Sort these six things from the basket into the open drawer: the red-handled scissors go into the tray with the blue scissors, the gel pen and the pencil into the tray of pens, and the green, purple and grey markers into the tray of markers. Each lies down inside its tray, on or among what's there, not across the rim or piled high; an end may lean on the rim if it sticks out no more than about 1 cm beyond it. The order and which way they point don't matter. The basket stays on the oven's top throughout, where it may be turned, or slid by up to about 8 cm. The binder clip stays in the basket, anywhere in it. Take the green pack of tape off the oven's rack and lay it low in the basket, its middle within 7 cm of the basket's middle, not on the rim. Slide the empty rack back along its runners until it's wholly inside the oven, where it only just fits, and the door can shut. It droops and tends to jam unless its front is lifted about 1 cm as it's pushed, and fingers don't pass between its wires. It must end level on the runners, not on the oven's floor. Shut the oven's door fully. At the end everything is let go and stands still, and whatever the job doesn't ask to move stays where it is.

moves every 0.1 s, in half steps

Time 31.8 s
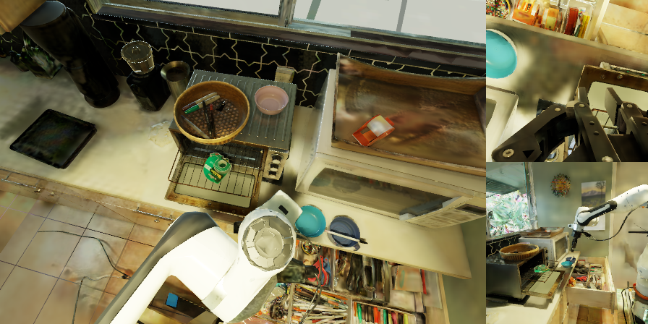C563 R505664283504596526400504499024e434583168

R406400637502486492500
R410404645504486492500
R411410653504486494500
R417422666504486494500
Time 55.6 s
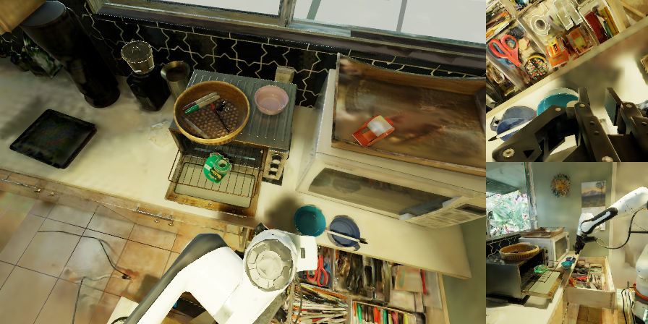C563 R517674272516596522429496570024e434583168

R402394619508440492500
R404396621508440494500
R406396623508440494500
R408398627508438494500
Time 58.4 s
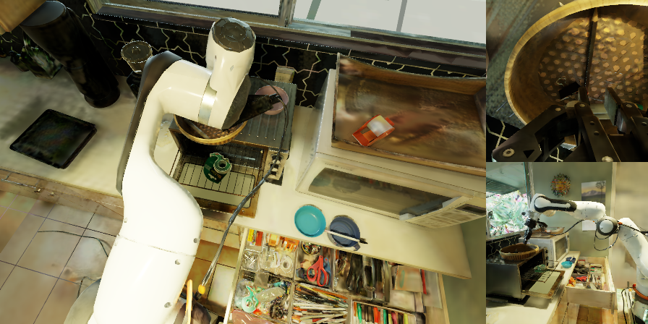C563 R477639364485592536412504452024e456611229

hold
hold
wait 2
R502526498496502500500
R504552496492502502500
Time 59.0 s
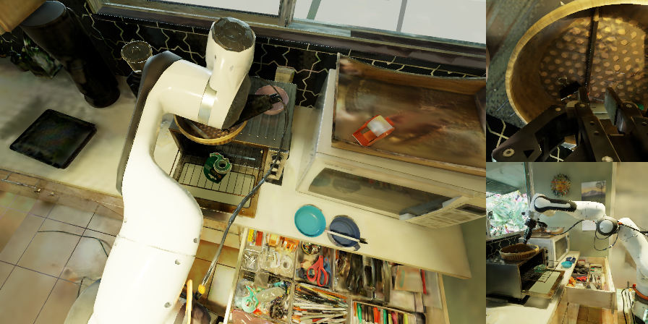C563 R477640365485592535412504452024e457611230

R504574496488502502500
R504586496488502504500
R504578498492502502500
R502564498494502502500
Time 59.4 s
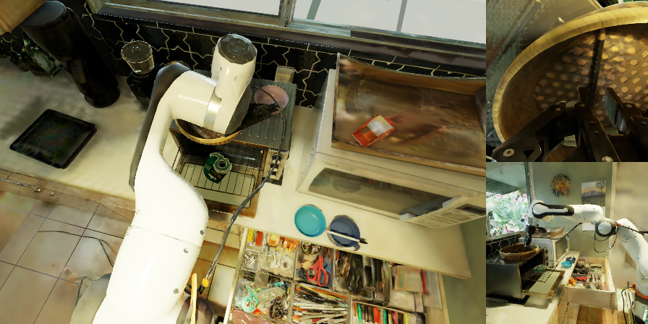C563 R478652365484594531412500452024e457613231

R500546494
R500534492
R500522492
R500516490
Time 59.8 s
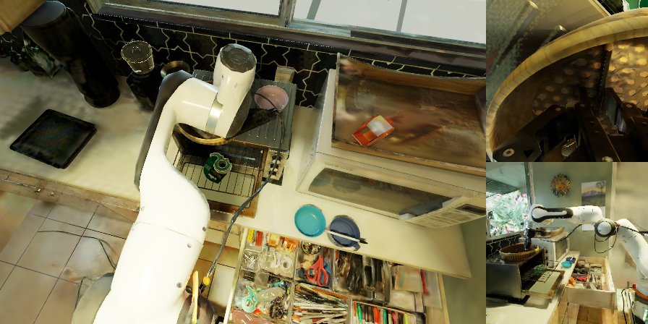C563 R478657366484594530412500453024e457614231

R498510488
R498510488
R498510486498500500476
R498510486498500500476
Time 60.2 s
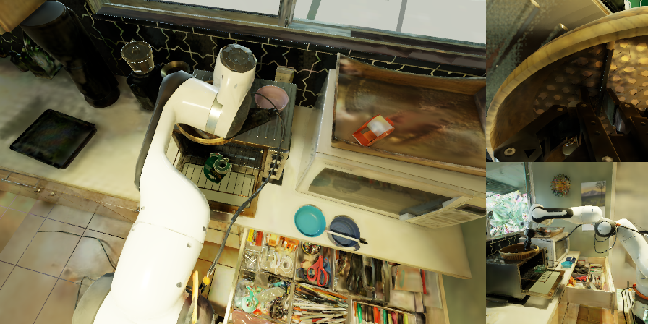C563 R478657366484594531412500453017e457613231

R498510486498500500479
R500510484498500500488
R500510484496500500494
R501510482496500500494
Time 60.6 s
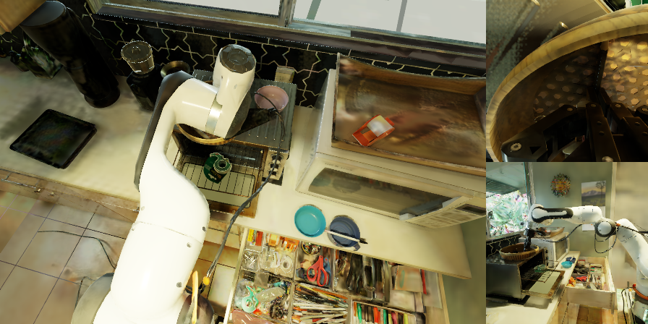C563 R478657367484594531412501453007e457613231

R501510482496500500494
R500510484
R500510486
R500510490
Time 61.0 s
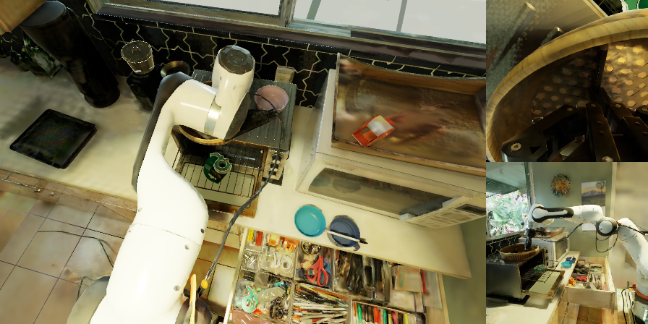C563 R477657365484594531412501453007e457612230

R502510492
R502510496
R502510496
R502510498
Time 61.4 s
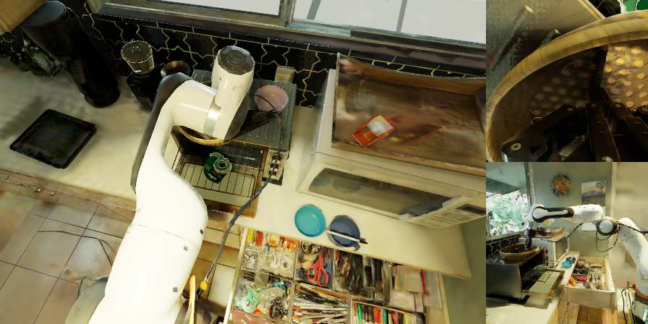C563 R477657365484594530412501453007e457611229

R502510498
R502510498
R502510498
R502510498
R502510498
R500494500
R500478502
R498442506504500500494
R496406510510500498494
R494372508520504497494
